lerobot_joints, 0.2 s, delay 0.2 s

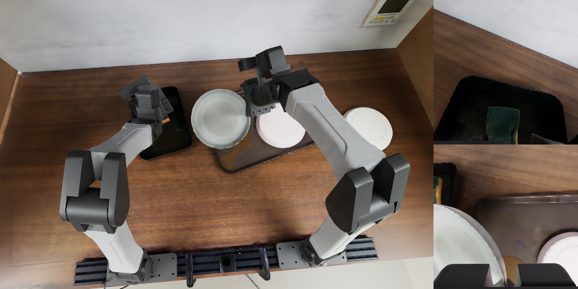R joints 15 108 94 -47 -11 3, 410 -103 155, 42 30 -86, 31 -93 -18, 3. L joints -9 117 69 9 -19 -27, 513 205 55, 79 21 -58, 37 -91 18, 65. Camera 69 21 787, 37 -3 -93, -9 -100 -1
{"right_j1.pos": 14.9, "right_j2.pos": 107.9, "right_j3.pos": 94.2, "right_j4.pos": -46.8, "right_j5.pos": -10.6, "right_j6.pos": 2.5, "right_grip.pos": 3, "left_j1.pos": -9.0, "left_j2.pos": 116.6, "left_j3.pos": 69.4, "left_j4.pos": 9.1, "left_j5.pos": -19.0, "left_j6.pos": -27.3, "left_grip.pos": 88}

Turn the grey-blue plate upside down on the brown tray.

{"right_j1.pos": 19.7, "right_j2.pos": 98.7, "right_j3.pos": 78.8, "right_j4.pos": -19.1, "right_j5.pos": -11.5, "right_j6.pos": -31.3, "right_grip.pos": 0, "left_j1.pos": -9.3, "left_j2.pos": 114.9, "left_j3.pos": 67.4, "left_j4.pos": 6.8, "left_j5.pos": -19.5, "left_j6.pos": -26.9, "left_grip.pos": 95}
